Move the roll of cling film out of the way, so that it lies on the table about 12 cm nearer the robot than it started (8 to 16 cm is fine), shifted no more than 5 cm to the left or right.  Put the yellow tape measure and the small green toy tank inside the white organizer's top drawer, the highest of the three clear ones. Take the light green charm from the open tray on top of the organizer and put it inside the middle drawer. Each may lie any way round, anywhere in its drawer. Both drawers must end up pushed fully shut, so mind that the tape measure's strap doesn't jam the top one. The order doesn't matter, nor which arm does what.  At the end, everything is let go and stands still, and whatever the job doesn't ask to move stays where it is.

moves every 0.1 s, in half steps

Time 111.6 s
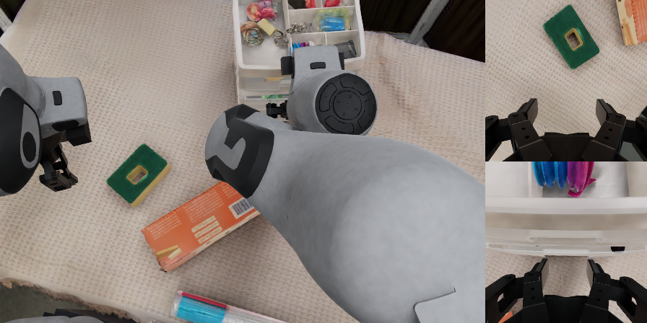C571 R523683342497590543600499508048e527553236 L424675313500600500526500403071e436547215

R494502523
R494504523
R493504521
R494504516
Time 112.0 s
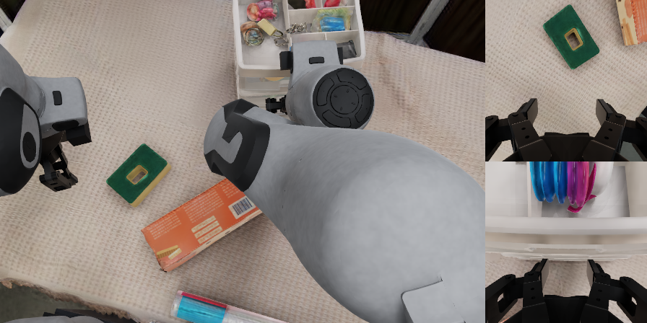C571 R523683344498590544600499508048e526554237 L424675313500600500526500403071e436547215

R495504510
R493506506
R493506504
R495504504
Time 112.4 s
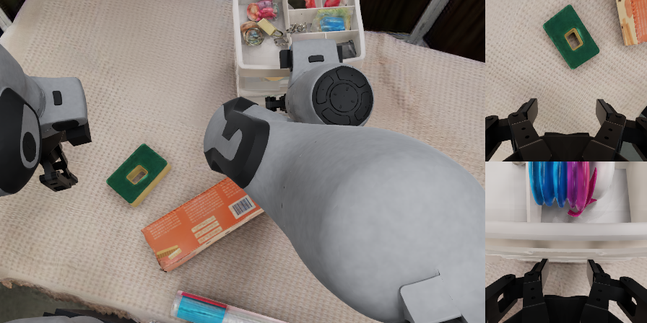C571 R523683345497590544600499508048e526554238 L424675313500600500526500403071e436547215

R495504504
R495502504
R497500503
R497500503
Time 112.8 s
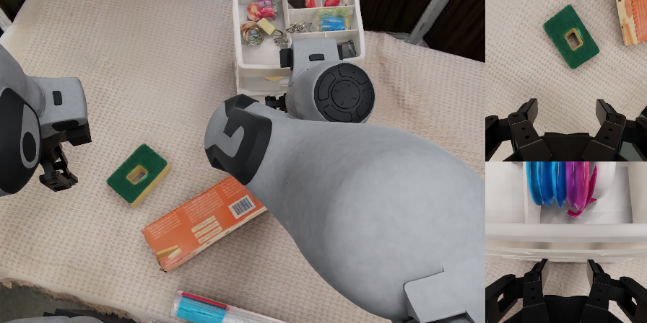C571 R522683345497590543600500508048e526555238 L424675313500600500526500403071e436547215

R497500503
R497500503
R497500503
hold
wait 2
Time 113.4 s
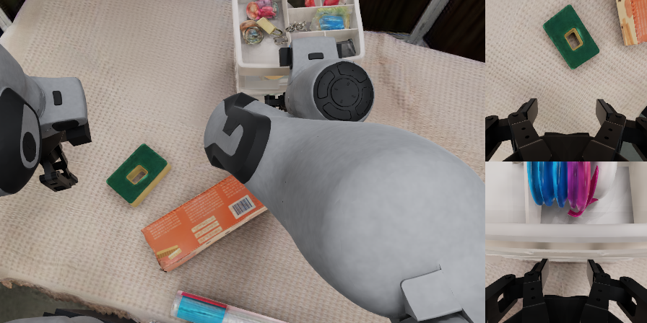C571 R522683345497590543600500508048e526555238 L424675313500600500526500403071e436547215

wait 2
R501492475
R503482451
R504462447502500499500
R504452441
R502446443502504506500
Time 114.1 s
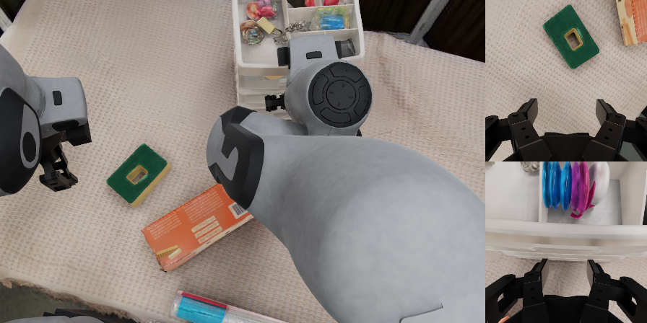C571 R523678344500589545599495510048e525553233 L424675313500600500526500403071e436547215

R498454442499504511500
R495470439495504512500
R496480441493506512500
R495484445493504510500
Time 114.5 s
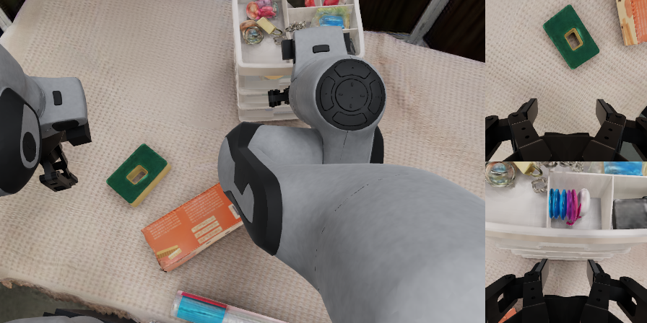C571 R524670342500588548599495510048e528549225 L424675313500600500526500403071e436547215

R492486450493504512500
R493468454493504510500
R494476458492504509500e485494442
R500492463493502504500
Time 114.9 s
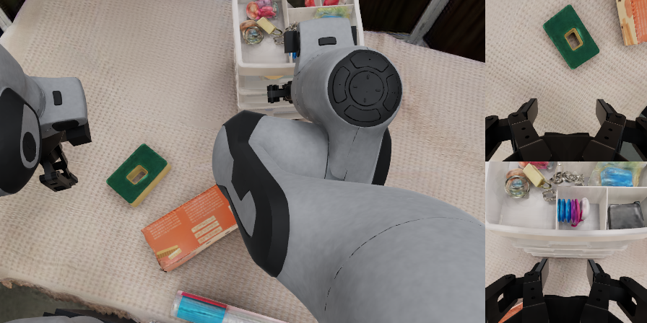C571 R522662339496588547600499509048e529547217 L424675313500600500526500403071e436547215

R506506469494502502500
R510520470494502502500
R515528471492502502500
R515532471490502503500
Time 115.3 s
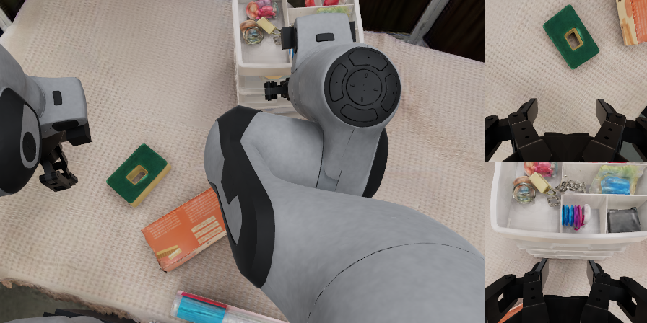C571 R521659339497588548600499509048e526548213 L424675313500600500526500403071e436547215

R515534471490502503500
R509530474492502502500
R503522482
R497514490
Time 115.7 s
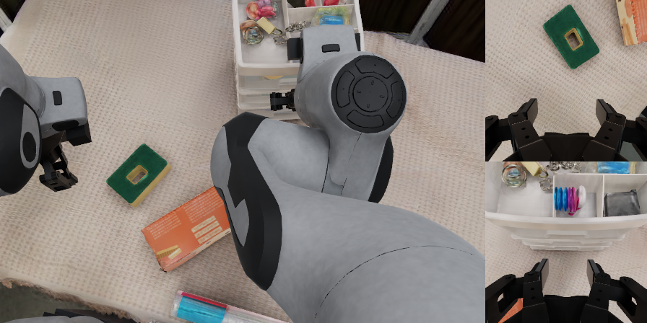C571 R523662336497589545600499508048e527548213 L424675313500600500526500403071e436547215

R496506499
R497500503
R499498504
R500496506
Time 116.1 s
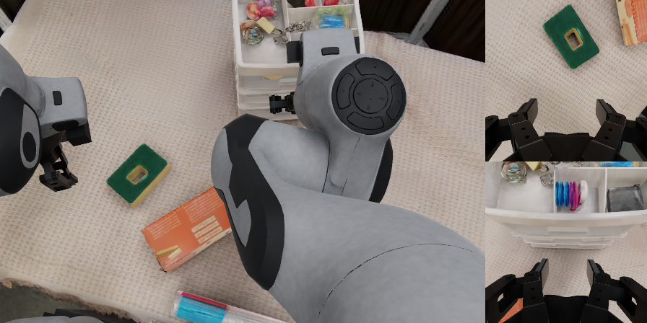C571 R523663335497590544600500508048e527547214 L424675313500600500526500403071e436547215

R498496507
R498496507
R497496505
R499498504
hold
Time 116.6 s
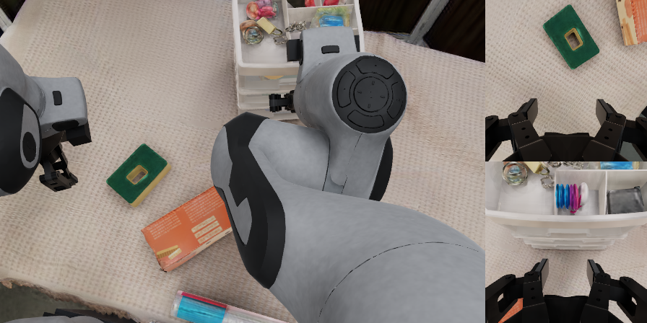C571 R523663335496589545600500508048e528547214 L424675313500600500526500403071e436547215

hold
hold
hold
hold
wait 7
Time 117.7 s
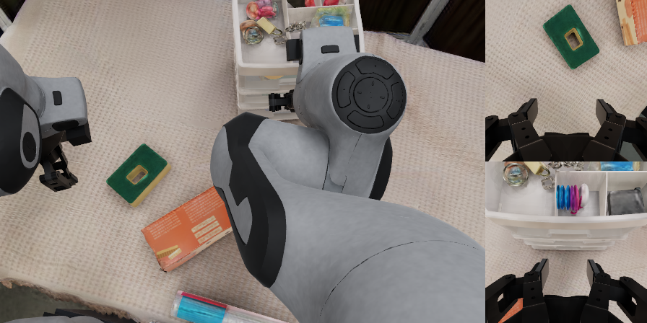C571 R522663335496589545600500508048e528547214 L424675313500600500526500403071e436547215

hold
hold
hold
hold
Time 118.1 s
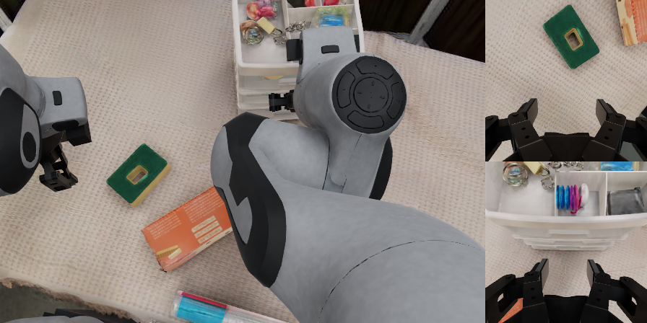C571 R522663335496589545600500508048e528547214 L424675313500600500526500403071e436547215

done
